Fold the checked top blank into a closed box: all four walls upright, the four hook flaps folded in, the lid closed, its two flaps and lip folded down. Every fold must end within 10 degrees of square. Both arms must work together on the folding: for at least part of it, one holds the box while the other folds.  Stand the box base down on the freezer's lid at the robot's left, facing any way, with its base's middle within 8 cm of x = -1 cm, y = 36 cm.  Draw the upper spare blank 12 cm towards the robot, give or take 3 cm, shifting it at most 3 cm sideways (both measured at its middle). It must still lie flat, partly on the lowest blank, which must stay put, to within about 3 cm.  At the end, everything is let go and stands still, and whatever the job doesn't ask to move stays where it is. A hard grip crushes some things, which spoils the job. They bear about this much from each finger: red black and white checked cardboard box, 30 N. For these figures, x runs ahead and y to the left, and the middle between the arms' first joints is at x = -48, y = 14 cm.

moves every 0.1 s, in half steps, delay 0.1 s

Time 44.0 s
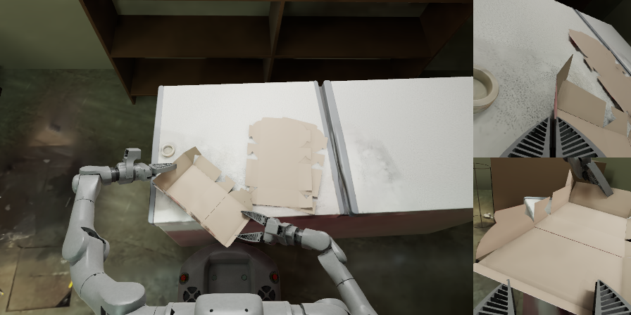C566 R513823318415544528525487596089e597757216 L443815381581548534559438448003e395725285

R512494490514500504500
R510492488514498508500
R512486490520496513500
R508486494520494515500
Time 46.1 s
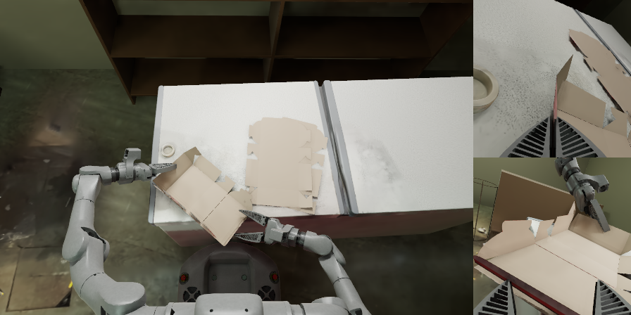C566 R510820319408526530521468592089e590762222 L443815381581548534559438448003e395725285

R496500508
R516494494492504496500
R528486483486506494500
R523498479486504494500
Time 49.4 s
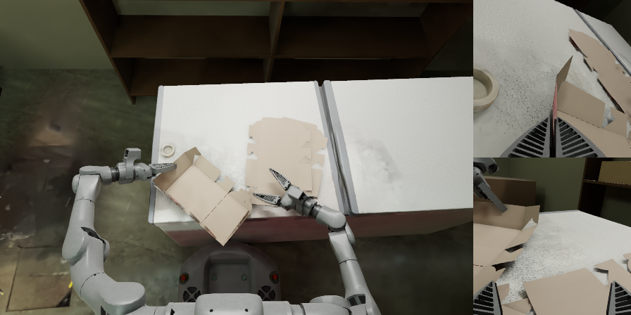C566 R535814363424531558558491581119e591763234 L443815381581548534559438448003e395725285

R463540537498510500500
R465538529500508500500
R472512507
R476488491
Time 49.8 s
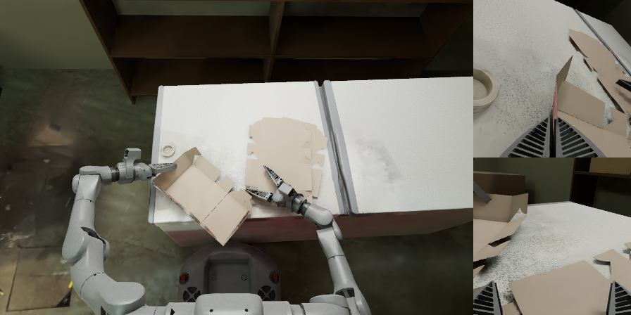C566 R529822369428533561562492578119e585766237 L443815381581548534559438448003e395725285

R475474479
R479472475
R477470469
R471472463
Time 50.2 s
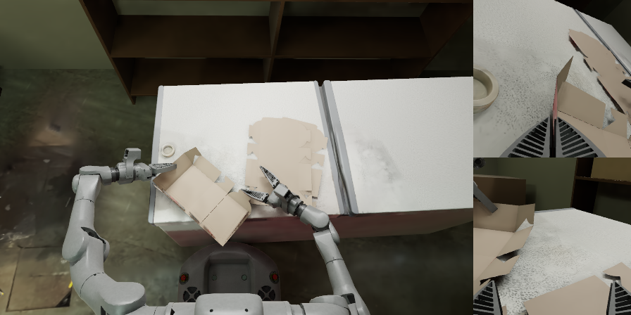C566 R524816365428532562563491578119e586765232 L443815381581548534559438448003e395725285

R467484459
R469496457
R481502473
R492502488
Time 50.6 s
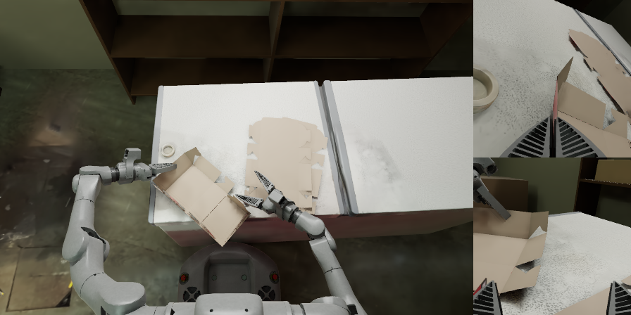C566 R518813358428532562563491578119e586764225 L443815381581548534559438448003e395725285

R513502526
R528502555
R532492573
R517488550
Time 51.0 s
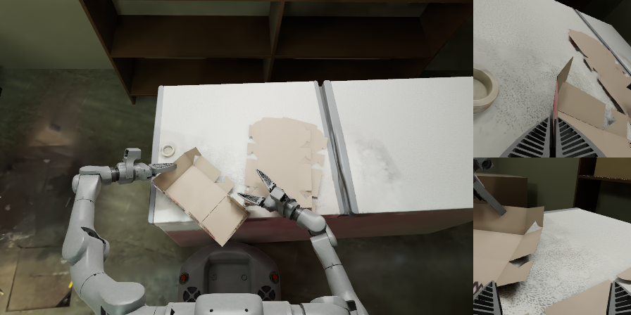C566 R521815363428533561563492578119e586765229 L443815381581548534559438448003e395725285

R497490550
R486496562
R486494580
R492492554
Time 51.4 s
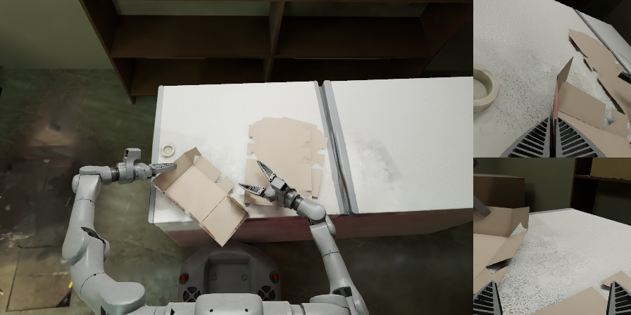C566 R521815374428533561563493578119e583766239 L443815381581548534559438448003e395725285

R475494545
R455508547
R454504555
R469492543
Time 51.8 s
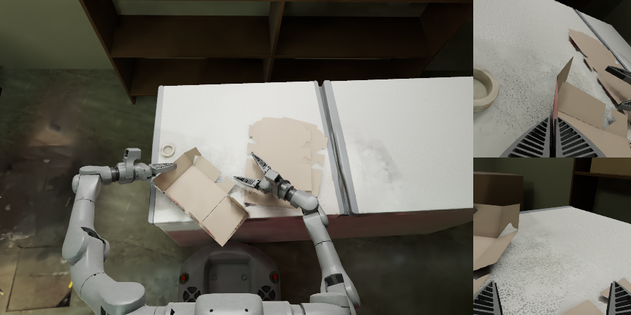C566 R515819382428534561563493578119e578767248 L443815381581548534559438448003e395725285

R471488535
R469492529
R469492527
R475490525
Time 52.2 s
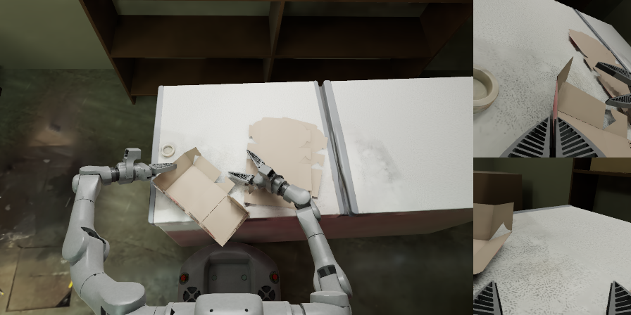C566 R510821388428534561563493578119e574767255 L443815381581548534559438448003e395725285

R479488521
R483488519
R484488514
R486486514
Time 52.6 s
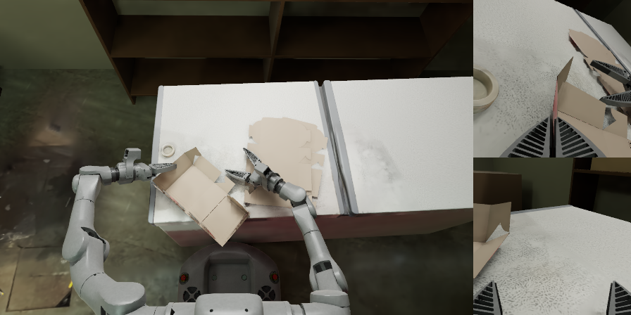C566 R507822390428534561563493577119e571767258 L443815381581548534559438448003e395725285

R486486512
R486488512
R486488512
R488486512
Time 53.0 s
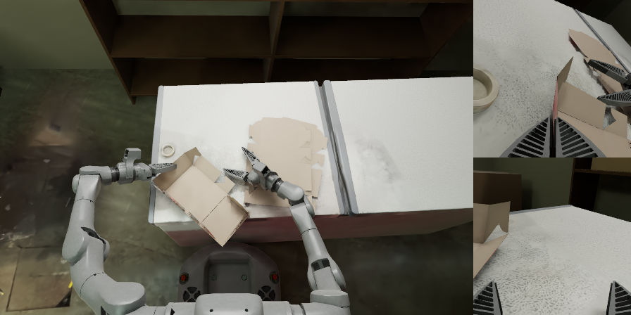C566 R505822392428534561563493577119e569767259 L443815381581548534559438448003e395725285

R492484508
R494484506
R494486506
R494486506
R496486506
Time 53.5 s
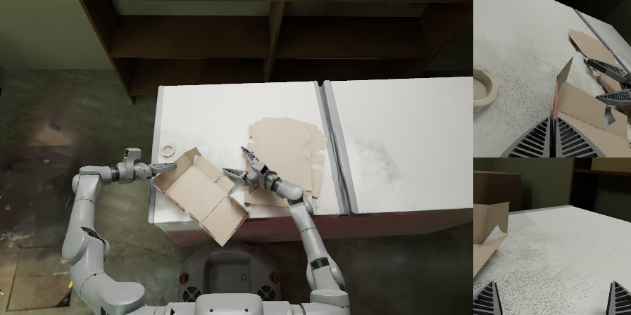C566 R504822392428534561563493577119e569767260 L443815381581548534559438448003e395725285

R498490502
R498494502
hold
hold
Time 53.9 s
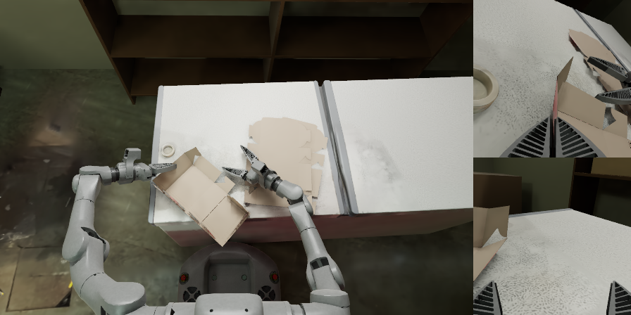C566 R504821393428532562563492577119e569767260 L443815381581548534559438448003e395725285

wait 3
R496506490500502500500
R491512482
R485510472
R481500471
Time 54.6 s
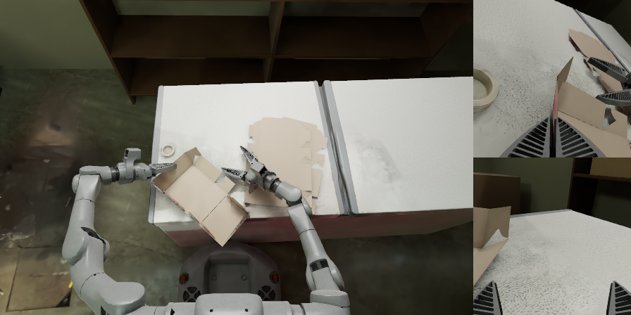C566 R503821392429532563563491577119e568767258 L443815381581548534559438448003e395725285

R479490471
R483490468
R481490465
R479496461494502498500
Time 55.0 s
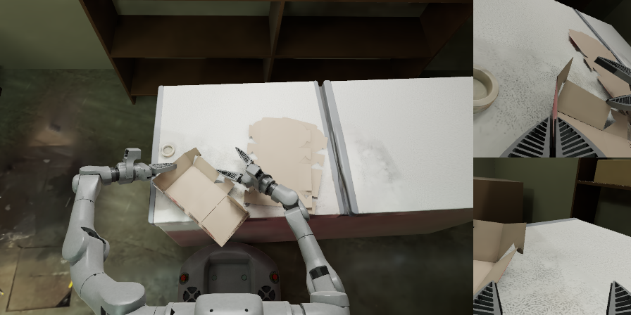C566 R497814387428530563563490577119e569768252 L443815381581548534559438448003e395725285

R479508459494502498500
R479518459
R487520470
R498518484
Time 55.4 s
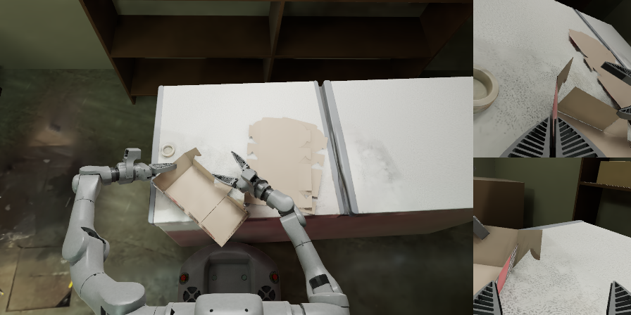C566 R493812381429530563563490577119e569769246 L443815381581548534559438448003e395725285

R515518520494502498500
R527516549492502496500
R528508557492500494500
R510500564494500494500
